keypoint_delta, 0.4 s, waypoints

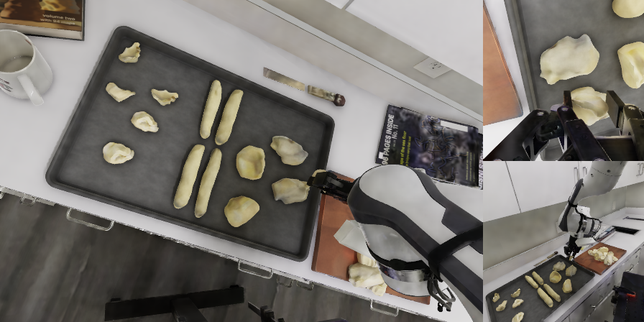R 381 600 93, -17 95 26, -91 -26 34, 41. Camera 724, 31 93 21, 95 -32 0

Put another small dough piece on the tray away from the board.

R343515579506486529576514498
